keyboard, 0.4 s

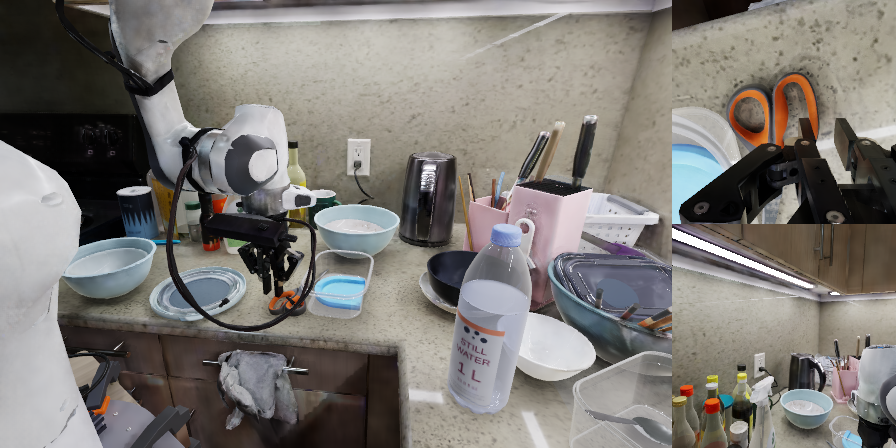R -125 367 603, 0 100 2, -94 0 35, 21. Camera 400, 0 36 93, 100 0 0

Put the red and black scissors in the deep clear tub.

> f11
